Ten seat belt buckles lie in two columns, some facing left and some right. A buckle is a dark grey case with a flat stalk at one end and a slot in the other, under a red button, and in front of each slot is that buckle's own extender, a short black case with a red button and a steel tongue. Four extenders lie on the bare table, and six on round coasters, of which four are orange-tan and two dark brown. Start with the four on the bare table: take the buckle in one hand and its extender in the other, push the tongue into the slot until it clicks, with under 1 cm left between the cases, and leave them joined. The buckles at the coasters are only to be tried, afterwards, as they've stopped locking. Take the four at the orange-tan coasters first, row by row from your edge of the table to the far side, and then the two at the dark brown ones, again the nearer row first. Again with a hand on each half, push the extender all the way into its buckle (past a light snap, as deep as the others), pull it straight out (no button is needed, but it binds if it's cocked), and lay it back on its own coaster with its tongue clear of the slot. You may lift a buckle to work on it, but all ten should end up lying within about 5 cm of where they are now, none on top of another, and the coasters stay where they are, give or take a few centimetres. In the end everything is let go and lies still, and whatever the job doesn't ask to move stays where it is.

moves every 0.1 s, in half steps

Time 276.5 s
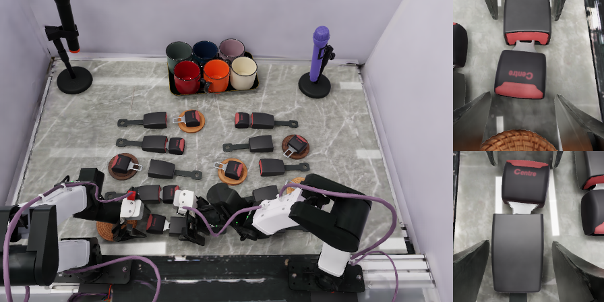C561 R480735321412547502502501600069 L459736322588547497497500400068

R499482498 L509484498499498488500
R497484500 L506486498498498491500
R499490498 L504490499498498494500
L503494500
R503504498
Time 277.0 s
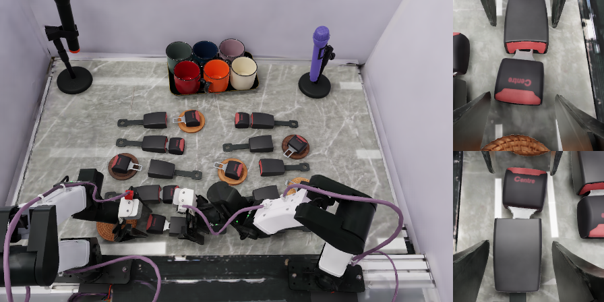C561 R479732321412547502502501600069 L460734322591542498498500400068

R502502499
R500502497
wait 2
R506512498501498502500 L504510502500512503500
R513524497502496503500 L508520504499524506500
R513526497 L509520505499524506500
R515530496 L506516511505518506500
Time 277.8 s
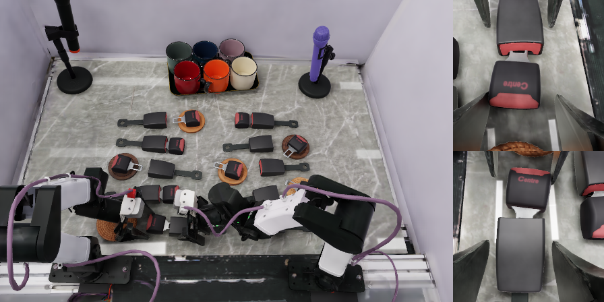C561 R480733321411545500501501600069 L461736321590541490492494401068

R512528496 L500508513512510506500
R510520500 L497504515515508506500
R512520499 L497506512512506506500
R512524499 L497506512511506507500
R513524497 L497506512509506505500
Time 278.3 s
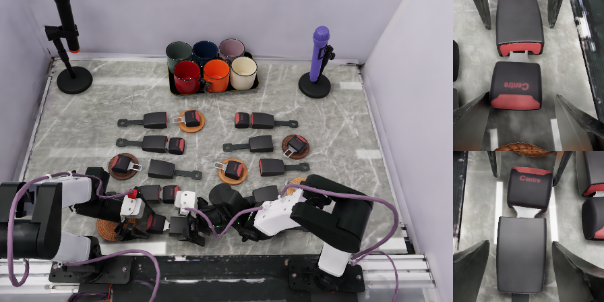C561 R480734320410544500500500600069 L461736321590542489490496401068

R512522499 L496504511509506505500
R508512501500500497460 L497504510506504505460
R502502503502500499460 L498504504502502503460
R501498504500502500460 L500504500500502503460
R498498501500500500460 L498502501498500501460
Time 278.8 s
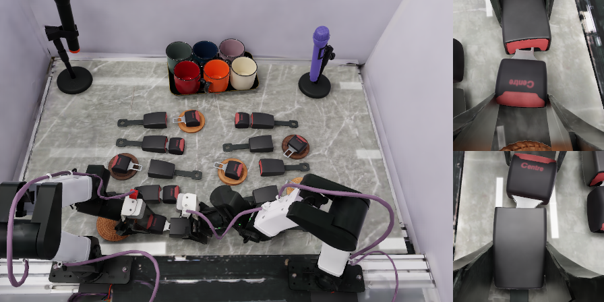C561 R481736320411546500500500600050 L461737322589544489488500401051

R498498501500500500460 L498502501498500501460
R500498503500502500460 L497502500498500501460
R496478511500504503490 L496488508501496502490
R492456519501508504490 L493474518501492502490
R496438531495510504490 L497458525496490501490
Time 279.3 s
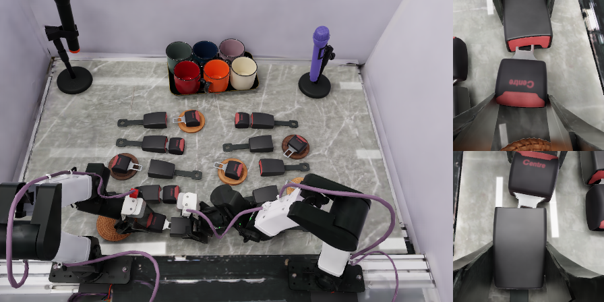C561 R482736321412547501501500600050 L461736324588545490488502401051

R498422540491510505490 L502442529486488498490
R507404545478504504490 L518430529468486494490
R516400541467498500490 L528424524454486493490
R528396526459492499490 L540418512444486493490
R533394513453488498490 L546416500437486491490
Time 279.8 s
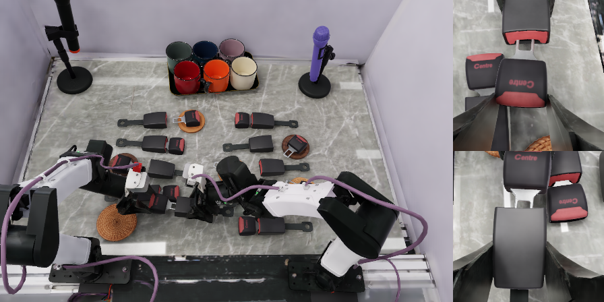C561 R486723331412548499506513599050 L464724334588545490492493401051

R538394496452488500490 L549414485433488491490
R540392487449488499490 L550412479430488491490
R542392475448488502490 L550408474428490492490
R544388469447488503490 L550406469428492492490
R545388463447490503490 L550402464430494494490
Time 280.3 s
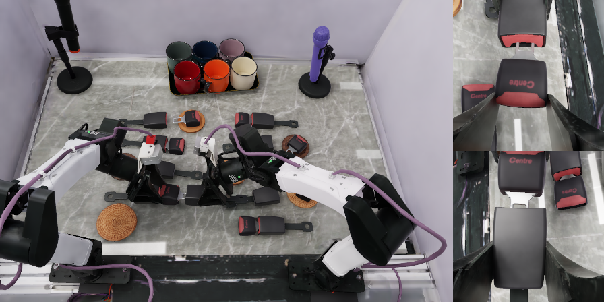C561 R494708334413548484505539592050 L472709334589541481496466406051

R545384457445492504490 L549398462430494494490
R546382452445492504490 L548394458431494495490
R546380449444494506490 L546392455428496495490
R546378445444494506490 L546388452428498495490
R546376442442494507490 L545384450429498497490
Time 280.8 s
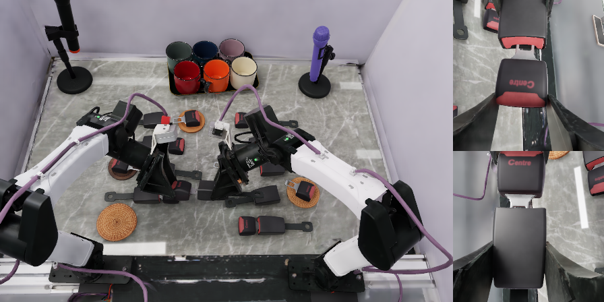C561 R502692330413541472505563578050 L481693330589536471498441420051

R545372440443494508490 L544382449428500498490
R544370439442496510490 L541378448428500498490
R541368438443496511490 L539374449428502498490
R541366438443498511490 L538372451428502498490
R539368442440498511490 L536372455429504499490
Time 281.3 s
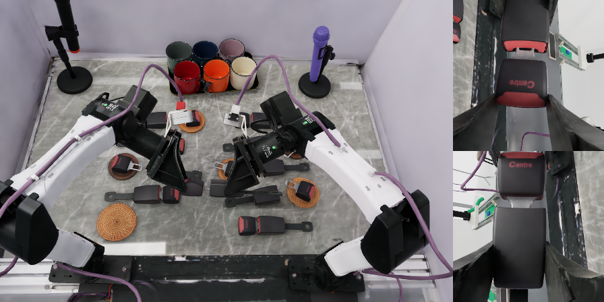C561 R509674324412530463504582557050 L488675325588529462501420440051

R540372447437500511490 L533372454429506499490
R533390452445500510490 L525388460436506499490
R528410458451498508490 L519406465445506497490
R516436468463496508490 L512434473459506496490
R507454477473496508490 L509452483471504492490
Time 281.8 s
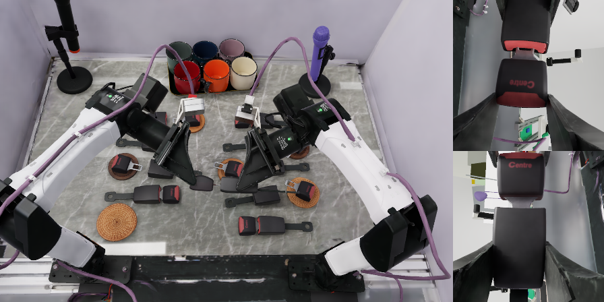C561 R513661320411520459503592539050 L493662321586523455504408461051

R501468484481496507490 L507466489481504492490
R497472490487496510490 L507472492489506489490
R493474491490496510490 L509474495496508485490
R489476493493494511490 L512476496499508483490
R489476496496494511490 L515476496501508482490
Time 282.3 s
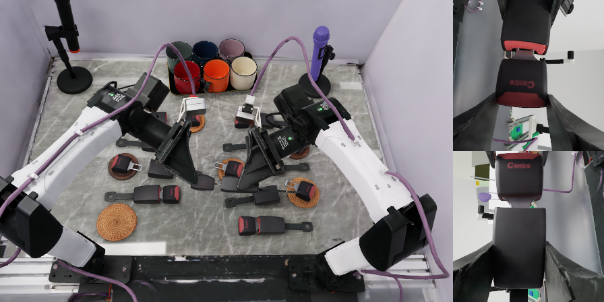C561 R513661320411519459503593537050 L494661321586522454506406466051

R488478497500494513490 L516478498505510481490
R488478497498494514490 L516478498505510481490
R488478497498494514490 L516478498505510481490
R488478497498494514490 L515478496505508481490
R488478497498494514490 L515478496505508481490
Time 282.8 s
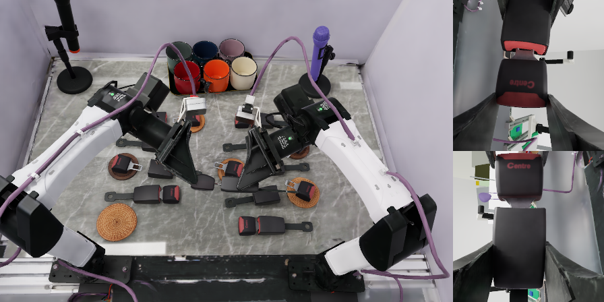C561 R513661320411519459503593537050 L494661321586522454507406467051

R488478497500494513490 L515478496505508481490
R488478497500494513490 L515478496505508481490
R488478497500494513490 L515478496507508479490
R488478497500494513490 L515478496507508479490
R488478497500494513490 L515478496507510479490
R488478497500494513490 L515480496507510479490
R488478497500494513490 L515478496507510479490
R488478497500494513490 L515478496505508481490
R488478497500494513490 L515478496505508481490
R488474501501494514490 L514476502507508477490
R491472507503496518490 L514474505510508474490
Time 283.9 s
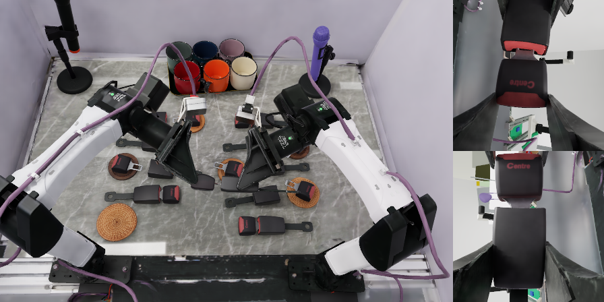C561 R513661320411519460504593536050 L494661321586522454506406466051

R492470509503496518490 L513472507513506475490
R487472510505496519490 L515472506512508473490
R483472508507494519490 L516472505512508473490
R481474507509492521490 L518474504512510473490
R479474506510492520490 L520474503512510473490
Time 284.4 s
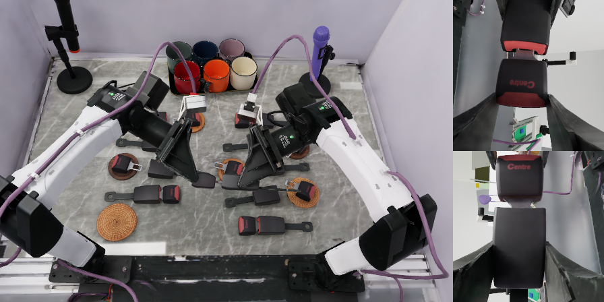C561 R514661321410519461504593537050 L494661322587522455505407464051

R481474505510490520490 L520474503512510473490
R481474505509490521490 L520474503512510473490
R480474503509490521490 L518474501512510473490
R480474503507492519490 L518474501510512474490
R480474503507492519490 L518474501510512474490
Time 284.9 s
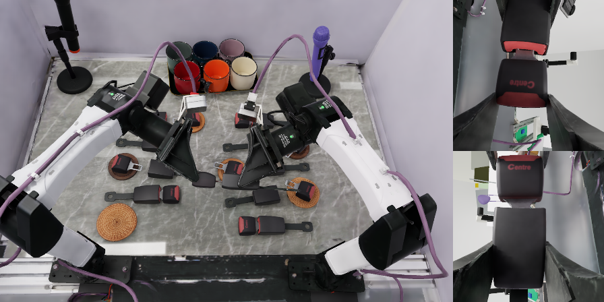C561 R514661322410519461503593538050 L494661322587522455505407463051

R480474503507490519490 L518474501510510474490
R480474500507490519490 L518474501510510474490
R482474499506490518490 L520474503510510474490
R480474497505490519490 L518474501510510474490
R482474499505490519490 L518474501510510474490
R482474499505490519490 L518474501510510474490
R482474496505490519490 L518474501510510474490
R482474496505490519490 L518474501510510474490
R483472485501488517490 L517472492509512475490
R486472475497486515490 L515470486506514475490
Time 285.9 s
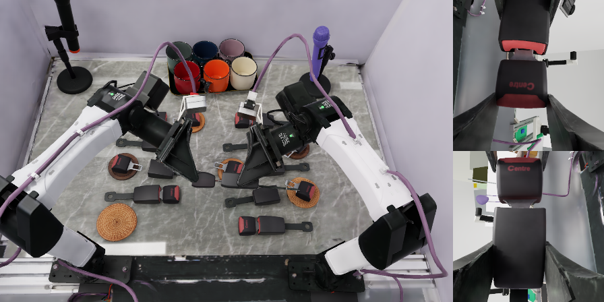C561 R514661322410519461503592539050 L494661322587522455505407463051

R486470468494486515490 L513470480504514476490
R486470463491484515490 L512468476503514478490
R488468461491484515490 L510468474502514476490
R487470464492484516490 L513468480504514476490
R485470471495486516490 L515470486508514474490
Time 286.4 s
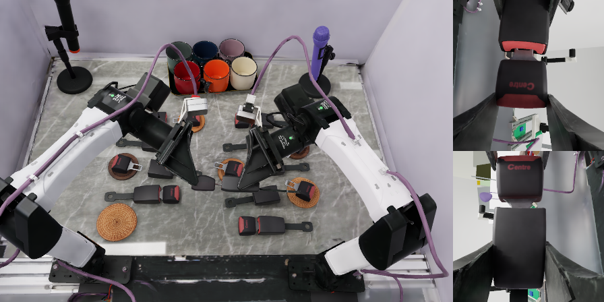C561 R514660320411518459502593537050 L494660320586522453504407464051

R481474479501486517490 L517472492509514473490
R478474482503486520490 L520472497512514470490
R478474484504486522490 L524472499516514468490
R476474486507484522490 L527472502517514467490
R476474486504484522490 L527472502517514467490
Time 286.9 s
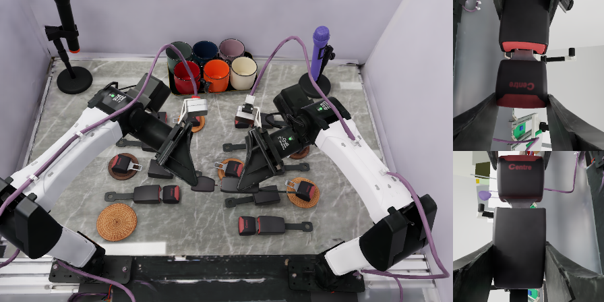C561 R513660319411518458501592538050 L494660320585522453504407464051

R477474487504486522490 L527472502517514467490
R476474488503486520490 L527472502516514468490
R476474488503486520490 L527472502516514468490
R476474488503486520490 L527472502516514468490
R476474488503486520490 L525472503516514468490
R476474488503486520490 L525474503516514468490
R476474488503486520490 L525474503516514468490
R476474488503486520490 L525474503516514468490
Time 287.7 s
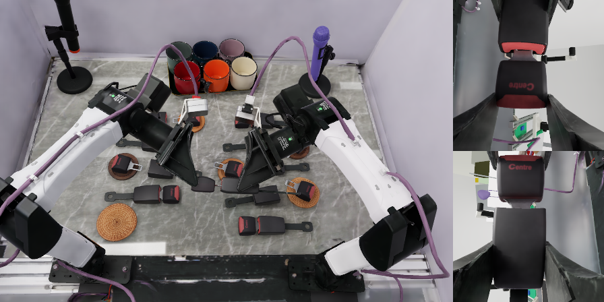C561 R513660319411518458501592539050 L494660320585521453503407463051

R476474488503486520490 L525474503514514469490
R476474488503486520490 L525472503514514469490
R476474488503486520490 L525472503514514469490
R476474488503486520490 L525472503514512469490
R476474488503486520490 L525472503514512469490
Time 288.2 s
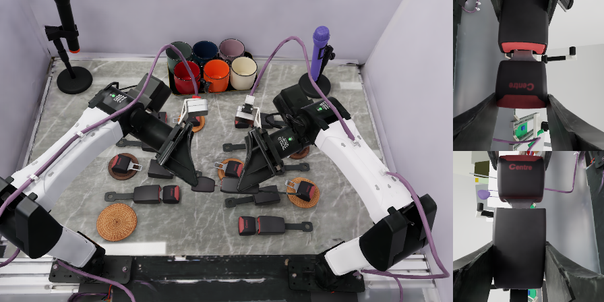C561 R513660319411518458501592539050 L494660320585521452502407463051

R476474488503486520490 L525472503514512469490
R476474488503486520490 L524474502514514469490
R477474487503486520490 L524474502514514469490
R477474487502486519490 L524474502512514470490
R477474487502486519490 L524474502512512470490
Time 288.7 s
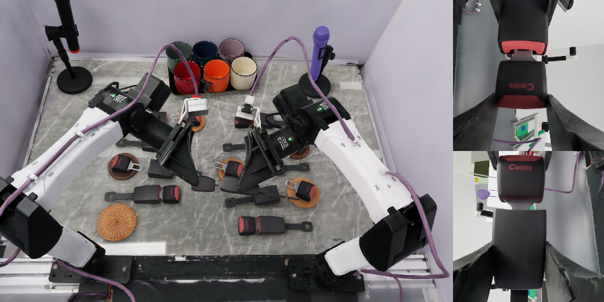C561 R513660319411518458500592539050 L494660320586521453502407463050

R477474487500486520490 L524474502512512470490
R479474489500486520490 L524474502512512470490
R479474489500486520490 L523474500514512472490
R479474489500486520490 L522474498512514473490
R479474489502488519490 L522474498512514473490
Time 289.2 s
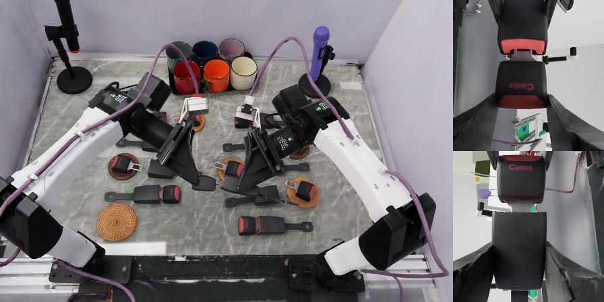C561 R513660319411518457500592539050 L495660320586521453501408462050

R477472490502488519490 L522474498512512473490
R477472490502488519490 L522474498511512471490
R477472490503488520490 L522474498512512473490
R479474489505488519490 L522474498512512473490
R479474489505488519490 L522476498512512473490
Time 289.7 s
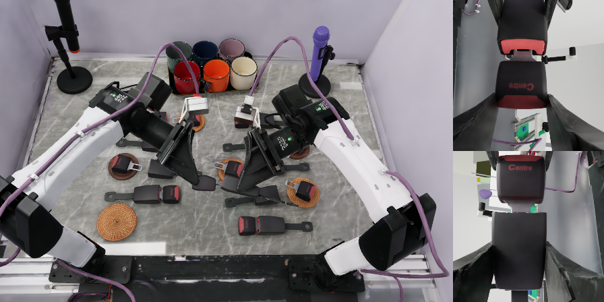C561 R513660319411518457500593538050 L495660320586520452501407462050

R478476492506488521490 L522476498512512473490
R478476492505488519490 L522476498512512473490
R489502486505490506490 L504502492509506488490
R499528483505492494490 L487526487507500502490
R499528483505492494490 L487526487
R487548490514490492490 L478548494516500498490
R477560500521490491490 L470562503527498492490
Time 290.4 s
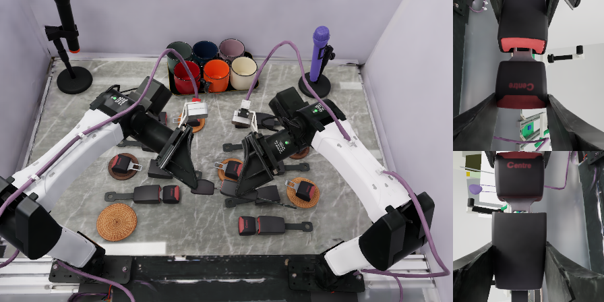C561 R512665319413523457502590544050 L494665320585524453502409458050

R477552500519490493490 L471556502524498492490
R471558508525492493490 L465560507531496491490
R467562513531492494490 L461564512540496489490
R473552508524494494490 L466554508534496489490
R469556512528494494490 L462560509537496489490
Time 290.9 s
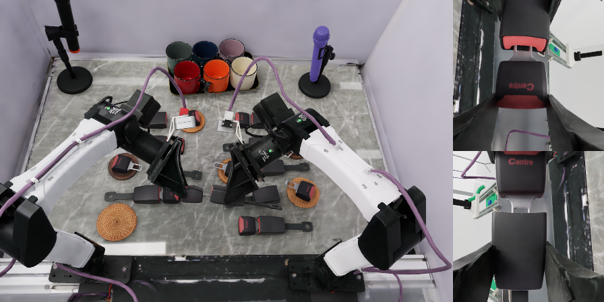C561 R507677321417535458502579561050 L488677321586530459502417444050

R465562514529496492490 L461564512543498487490
R470552510525496493490 L466552508534498489490
R465558510528496494490 L463558508537498489490
R460562513532496493490 L460562511541498488490
R468552507525498493490 L466550506534498492490
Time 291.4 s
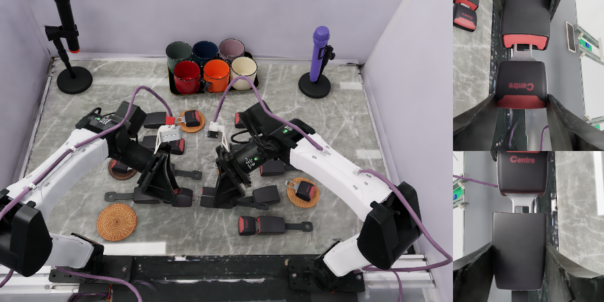C561 R501688323419546463502566576050 L481689323588535467501430428050

R463558508528498494490 L462556507538498491490
R459562512534498494490 L461560508544500491490
R466550508526498495490 L466550506534498492490
R459556506529498495490 L462554504538498493490
R457560510536500497490 L461558502542500493490
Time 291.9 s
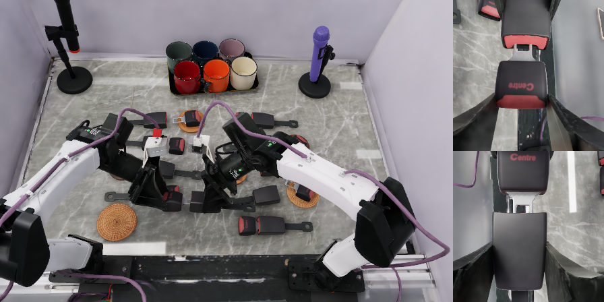C561 R495698325422554470502551586050 L475699325589539476500447415050

R449574506543498497490 L452572500548498493490
R443580501549498498490 L448578498552500495490
R441578505551500501490 L451578495555500496490
R442576507554502501490 L454576495558502496490
R442576504552502502490 L455576491558504496490
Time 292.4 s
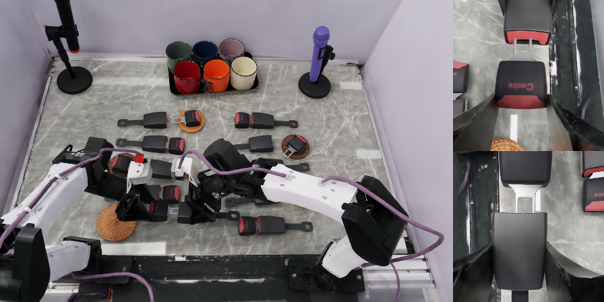C561 R486714323424563483500526597050 L465714323588545489502472404050

R443574501554504504490 L459574489559504498490
R452560500546504505490 L469562489550504496490
R463544501539506505490 L480546490543504497490
R475534507526506505490 L492538499531504494490
R483534511516506505490 L498538501519502493490
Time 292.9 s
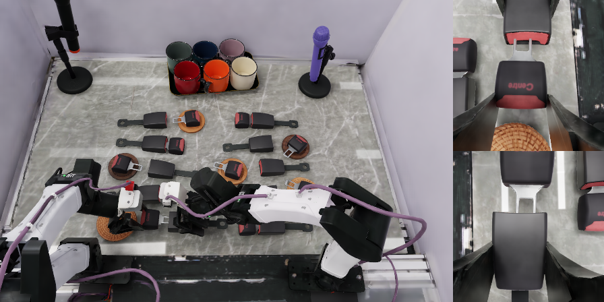C561 R480726321423564497500504600050 L459726322587549498500497400050

R487534510511504504490 L503538500508500491490
R489532506507502502490 L504534499504500492490
R491530505505502504490 L504534499501498492490
R491530502 L505536496501498492490
R493522501 L504526495501496492490
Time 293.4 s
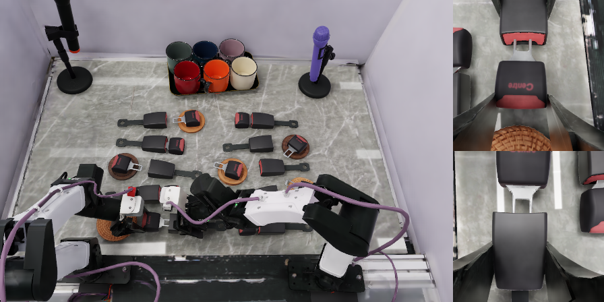C561 R480733322423564500502503600050 L459733322587549497498498400050

R492516499 L504522495501496492490
R490512500 L505516496504496492490
R490510500 L505516494501496492490
R492508499 L505512491498496491490
R492502499 L505506491497496492490
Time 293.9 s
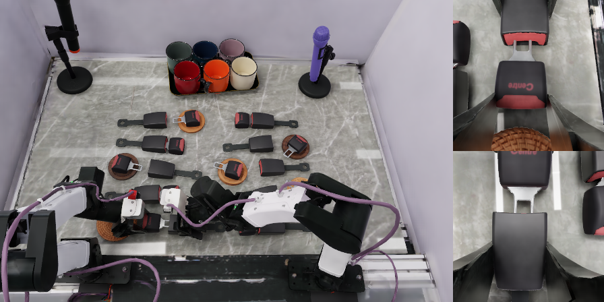C561 R480736322423564500502502600050 L458736323587549499498500400050

R493500498 L505502491497496492490
R495500496 L506500488495496491490
R496500498 L506502485495496491490
R496500495 L505500484494496492490
R498500497 L505500486494496492490
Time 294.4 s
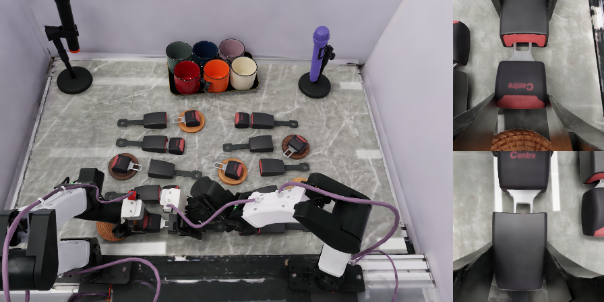C561 R479736322422563501502501600050 L459737322588548499499501400050

R498500497502500499516 L503498490495498494515
R499500498502500499516 L502498493496500495515
R500500500500500500515 L504498495498500497514
L504498495
L502498496
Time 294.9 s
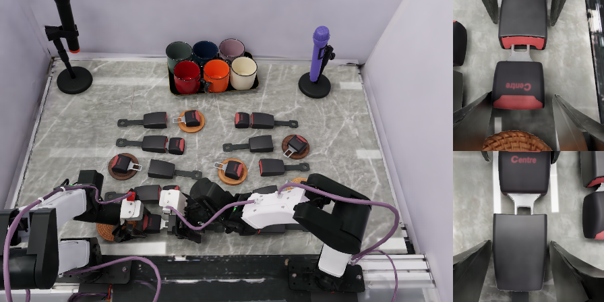C561 R479736322422563501502500600064 L459737322589546499500499400064

hold
hold
R507496499499500506500 L500494500
R510492500500500513500 L500492503
R514488499499498518500 L498490504502502499500
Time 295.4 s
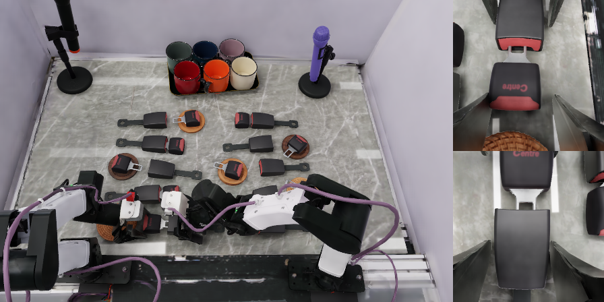C561 R480737321422562501501500600064 L459736321589546499500498400064

R506480498500498520500 L498492504
R502470503501498527500 L498494507
R505470504502498532500 L497496510503502498500
R504468502500498530500 L497496512
R498468504501500524500 L498496514
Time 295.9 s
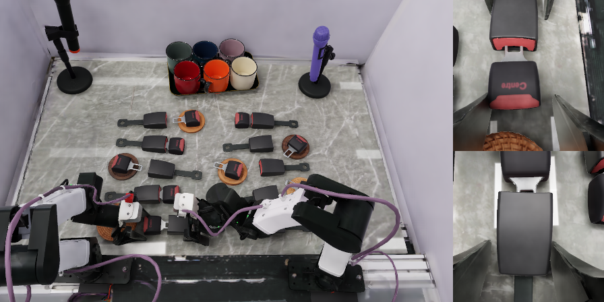C561 R483738321415553500500500600064 L459737319590544497499496400064

R492470503501500517500 L498492517507502499500
R490472503500500513500 L498492517507502499500
R492476503500500510500 L498492517507502499500
R496480501498500507500 L498492517
R497482502499500506500 L499496511
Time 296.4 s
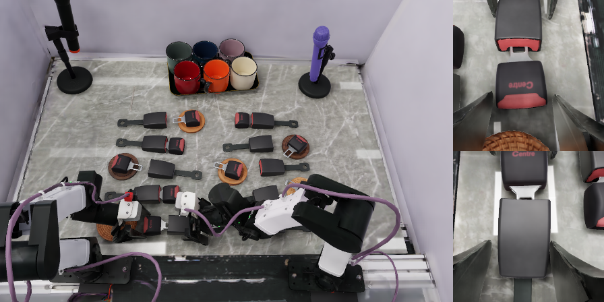C561 R482735321413549500500500600064 L459736321590544498498499400064

R498486501 L499498506
R500492500
hold
R502504499
R502504499
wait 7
R501508502 L500504497498490501500
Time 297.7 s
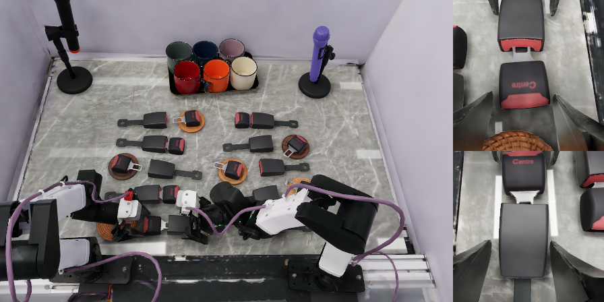C561 R482734321412547500500500600064 L459736321590544498498500400064

R502512503 L499508493498482501500
R501512504 L499508493500484500500
R501510504 L501512489497488500500
R501510504 L503512490492494499500
R501510504 L503514488492496499500
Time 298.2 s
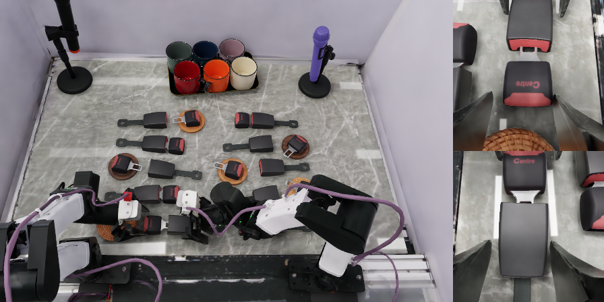C561 R482734321412547501500500600064 L459735323589545505504502400064

R501510504 L502512486492498499500
R501510504 L502512486
R501510502499500498460 L503510488497498500460
R500506500500500500460 L501506492497498500460
R499500498500498500460 L500502497500500500460
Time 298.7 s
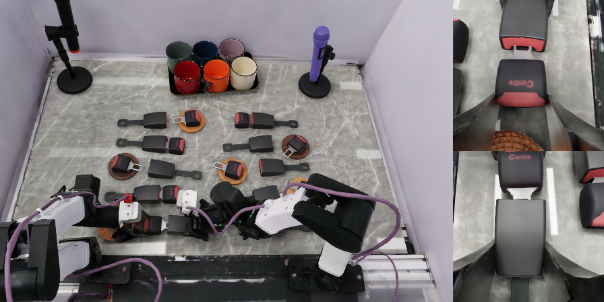C561 R482735322412548501501500600049 L459736321590544505506499400050

R499500498500498500460 L500502500501500502460
R499500498500498500460 L500502500501500502460
R499500498500500500460 L498500501501500502460
R495480496501496502490 L500490500503504500490
R494462495504494505490 L502476499504506502490
